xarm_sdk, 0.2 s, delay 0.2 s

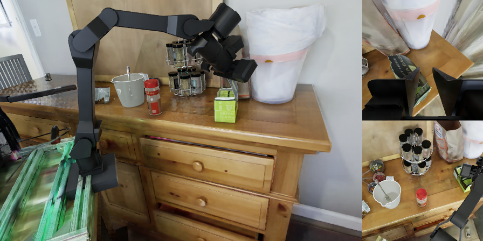R 500 -26 144, 70 18 -69, 24 -97 -1, 28. Camera 134 -593 347, 25 85 -46, 94 -32 -9
arm.set_servo_cartesian([500.5, -26.1, 144.3, -179.2, -46.2, 13.3])
arm.set_gripper_position(273)

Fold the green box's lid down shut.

arm.set_servo_cartesian([486.4, -11.6, 134.5, -178.9, -46.3, 13.0])
arm.set_gripper_position(278)
